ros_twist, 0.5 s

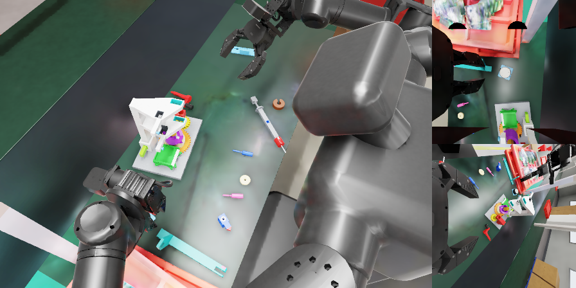R 398 -313 191, 39 59 -71, 83 -56 -1, 107. L 356 177 123, -3 -3 -100, 10 -99 3, 37. Camera 101 321 886, 25 -46 -85, -88 -47 0

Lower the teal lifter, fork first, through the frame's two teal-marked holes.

right_twist: {linear: {x: -0.001, y: 0.002, z: 0.000}, angular: {x: 0.01, y: 0.00, z: 0.00}}
right_gripper: {position: 0.108}
left_twist: {linear: {x: -0.026, y: 0.021, z: -0.016}, angular: {x: 0.05, y: -0.05, z: -0.21}}
left_gripper: {position: 0.038}
